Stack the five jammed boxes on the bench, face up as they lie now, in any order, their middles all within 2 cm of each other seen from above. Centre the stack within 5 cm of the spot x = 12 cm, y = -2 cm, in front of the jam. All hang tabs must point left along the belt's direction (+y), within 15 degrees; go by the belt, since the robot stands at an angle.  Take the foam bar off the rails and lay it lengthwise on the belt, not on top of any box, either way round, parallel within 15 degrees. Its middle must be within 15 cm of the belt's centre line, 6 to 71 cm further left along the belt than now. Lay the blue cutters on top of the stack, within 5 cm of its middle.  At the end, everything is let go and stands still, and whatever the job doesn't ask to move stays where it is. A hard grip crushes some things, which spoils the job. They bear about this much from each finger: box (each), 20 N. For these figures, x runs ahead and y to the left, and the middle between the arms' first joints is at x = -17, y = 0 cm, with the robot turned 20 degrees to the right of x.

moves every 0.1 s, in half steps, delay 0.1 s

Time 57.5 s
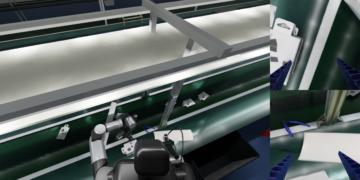C550 R559802348487559580599502515104e573756228 L467799350478595480432500573103e432708326

L446504529506478492500
L440504530506476492500
L442504530506478494500
L442506530508478495500
L442506532508476495500
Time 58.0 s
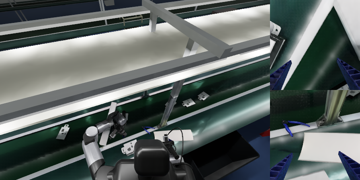C550 R559802348487559580599502515104e573756228 L451800359489598484417500556103e419707321

L440506530506476494500
L444506531508476495500
L438506532510476497500
L442506530508478497500
L442508530508476497500
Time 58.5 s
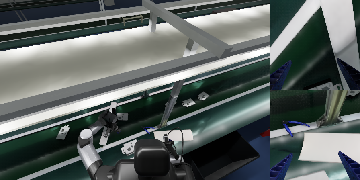C550 R559802348487559580599502515104e573756228 L436801367496599489407500538103e412707317

L442510532510476497500
L444510529508478497500
L471506514504488498500
L475506512504490500500
L475508514504490498500
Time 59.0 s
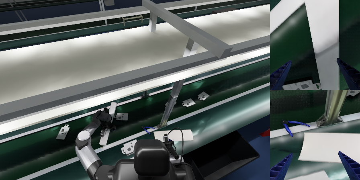C550 R559802348487559580599502515104e573756228 L426803373499600495403500523103e410708314

L471508512504490498500
L483506509502492500500
L488506507502494500500
L490508507502494498500
L490508505
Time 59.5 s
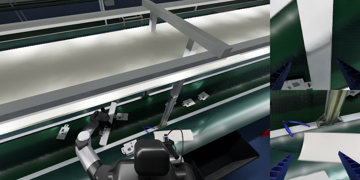C550 R559802348487559580599502515104e573756228 L420804375500600498401500516103e409709314

L494506504502498500500
L498508504502496500500
L496510502
L494512502502496500500
L498512502
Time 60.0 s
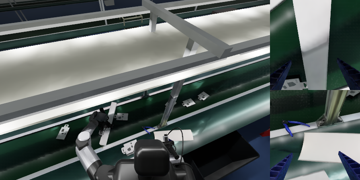C550 R559802348487559580599502515104e573756228 L418806377500600500401500513103e409710314

L498506500
hold
hold
L502502498
L502502498
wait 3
L500528500
L496554502
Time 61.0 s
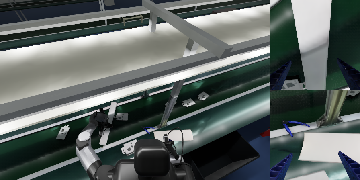C550 R559802348487559580599502515104e573756228 L419809377500600501401500513103e410713314

L492562498
L492554498
L496540498
L496526498
L496510500500498500460
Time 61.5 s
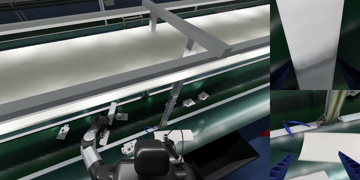C550 R559802348487559580599502515104e573756228 L418821377500600500401500513103e415719315

L498504500500498498460
L498500502500498500460
L498500500500500500470
L500500500500500500478
L498500500500500500478
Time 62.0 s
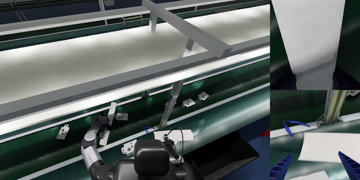C550 R559802348487559580599502515104e573756228 L418821377500600500401500513063e416720315

L498498502500500500478
hold
L500496500
L500498500500506500490
L498498500500514500490
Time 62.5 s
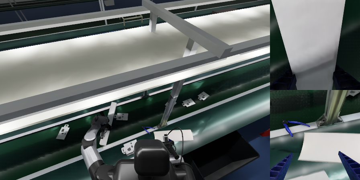C550 R559802348487559580599502515104e573756228 L418821377500600500401500514063e416720315

L496498498500518500490
L498498496500518500490
L498500494500520500490
L498500494500524500490
L497500492498526500490
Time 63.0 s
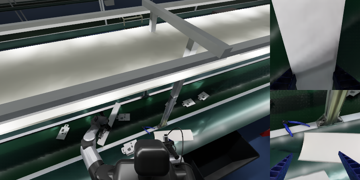C550 R559802348487559580599502515104e573756228 L417821376500600500405500530063e415720315

L497498490498526500490
L497498488498524500490
L495500486496526502490
L495500486498528502490
L495500484500528500490
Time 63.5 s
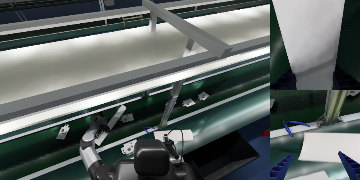C550 R559802348487559580599502515104e573756228 L416821373499600498415500553063e413719314

L493500482500526500490
L493502482498526500490
L495502482498526500490
L493500482500524500490
L493500482500522500490e479504481
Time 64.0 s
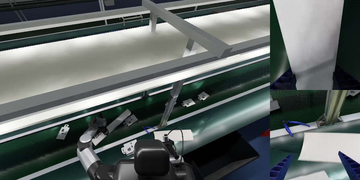C550 R559802348487559580599502515104e573756228 L415821369499600498430500571063e409718311

L493500482500522500490e483504483
L499500482500518498490
L495500486500516500490
L496494494500510500490
L494484502
